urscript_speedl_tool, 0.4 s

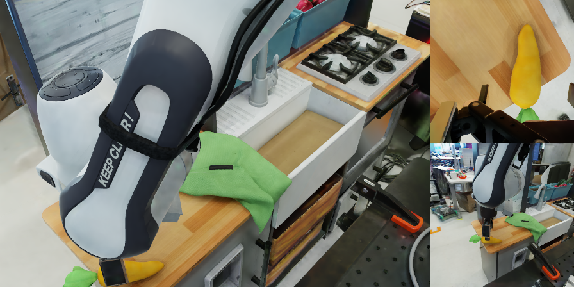R -152 609 375, 0 100 0, 20 0 -98, 85. Camera 664, 0 69 73, 100 0 0

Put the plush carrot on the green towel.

speedl(in_tool([0.000, 0.003, 0.036, 0.00, 0.00, -0.02]), a=5)
rq_move(0)
